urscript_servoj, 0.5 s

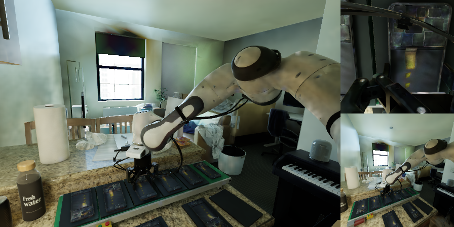R joints -14 57 40 -94 -44 132 -133, 619 239 71, -2 1 -100, -1 -100 -1, 76. Camera -20 470 547, 85 -48 -20, -48 -87 4
servoj([-0.2382, 0.9910, 0.7004, -1.6380, -0.7719, 2.3085, -2.3224])
rq_move(37)

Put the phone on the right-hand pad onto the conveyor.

servoj([-0.2188, 1.0201, 0.6812, -1.5939, -0.7873, 2.3120, -2.3236])
rq_move(76)
